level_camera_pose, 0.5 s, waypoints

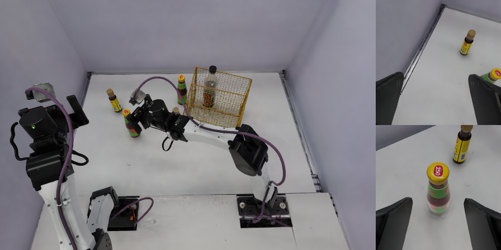R -216 750 490, -82 28 49, 52 0 86, 68. L -395 573 385, -36 27 89, 93 0 38, 84. Camera 950, 0 86 51, 100 0 0
R446688373418528549552500586068 L401643346464527589593500538084

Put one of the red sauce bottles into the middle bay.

R433695380418528550552500585068 L401643346464527589593501538084
